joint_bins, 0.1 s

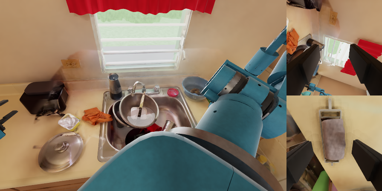R joints 102 16 -6 107 84 -6 65, 6 -792 33, 0 0 -100, 87 49 0, 59. L joints -123 -87 132 -97 -46 40 -88, 639 23 351, 47 -87 -17, 30 -2 95, 45. Torso joints 419. Base. Head -50 45. Camera 40 -47 765, 44 -55 -71, -76 -65 3

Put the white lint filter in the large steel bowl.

133 126 123 127 119 128 135 205 128 128 128 128 128 128 128 159 128 128 128 128 128 128
